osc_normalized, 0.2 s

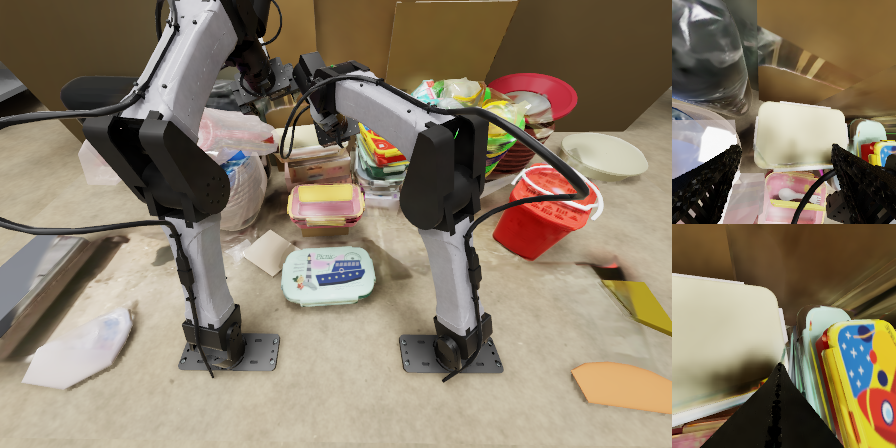R 488 -10 215, 68 -20 -71, 5 -95 31, 0. L 483 157 303, 60 -2 -80, 28 -93 23, 93. Camera -86 1 553, 62 1 -78, 1 -100 -1

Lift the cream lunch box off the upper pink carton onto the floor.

[-0.023, 0.070, -0.006, 0.034, 0.004, 0.037, 1.00, 0.014, 0.120, 0.014, 0.001, -0.007, -0.083, -0.99]
